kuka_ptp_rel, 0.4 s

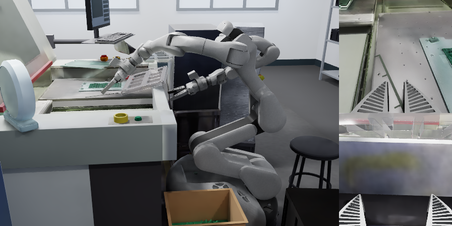R joints -141 4 8 -159 5 1 7, 291 -259 -34, 94 1 -35, 2 -100 3, 119. L joints -54 -16 117 -56 -156 7 57, 695 -198 27, 72 -6 -69, -8 -100 0, 28. Camera 501 1786 599, -9 -93 -34, -100 10 0

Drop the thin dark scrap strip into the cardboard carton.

L: PTP_REL {A1 0.36, A2 0.22, A3 0.29, A4 -0.64, A5 0.24, A6 -0.71, A7 -0.14}
L: GRIP(27.9)
